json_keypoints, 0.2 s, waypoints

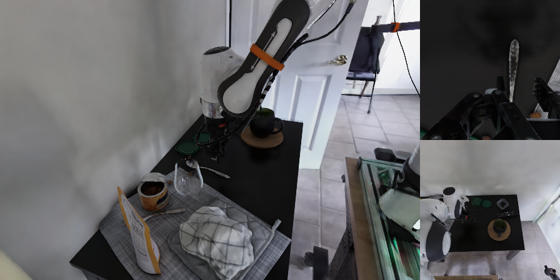R 538 -7 75, 0 -2 -100, 8 100 -2, 40. Camera 313 567 545, 34 -77 -54, -92 -38 -3
{"arm": {"points": [538.4, -5.3, 195.3, 535.8, -37.4, 75.8, 540.5, 22.6, 74.8]}}

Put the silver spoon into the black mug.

{"arm": {"points": [534.8, -4.5, 196.5, 532.2, -34.6, 76.5, 537.0, 25.5, 76.5]}}
